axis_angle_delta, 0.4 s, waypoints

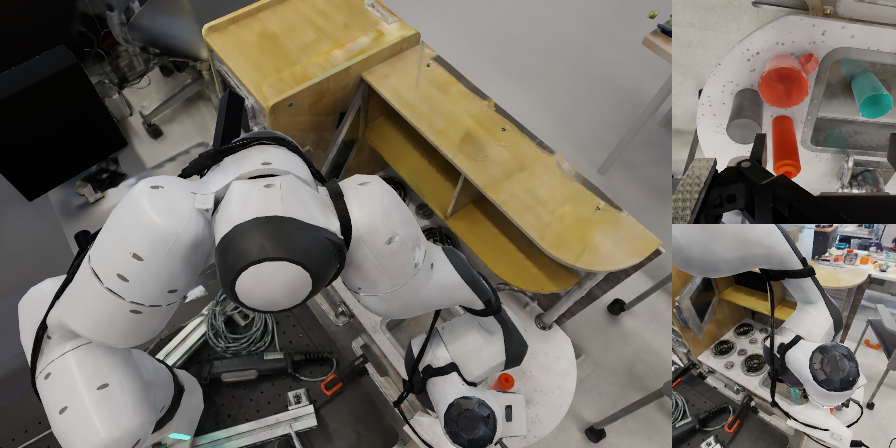R 496 -297 148, 32 6 -94, -18 98 0, 86. Camera 181 -303 1152, 27 42 -86, 84 -54 0

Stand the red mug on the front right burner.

position: 1.5 -2.8 -4.3; rotation: -0.08 0.96 -0.28 4.3; gripper: 8.6
